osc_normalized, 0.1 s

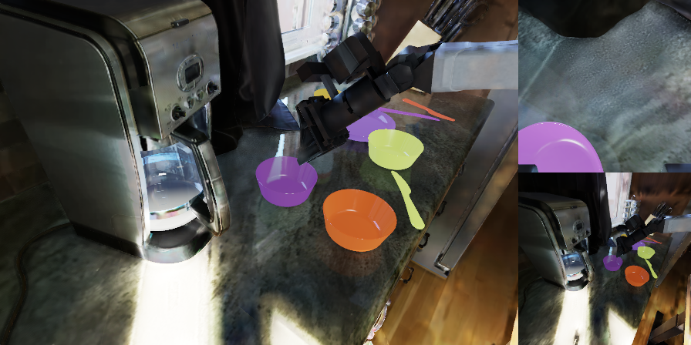R 538 92 56, 67 15 -73, -3 -97 -23, 25. Camera 271 548 411, 52 -60 -60, -75 -66 2

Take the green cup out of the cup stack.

[-0.004, -0.041, 0.077, -0.024, -0.049, -0.002, 0.30]
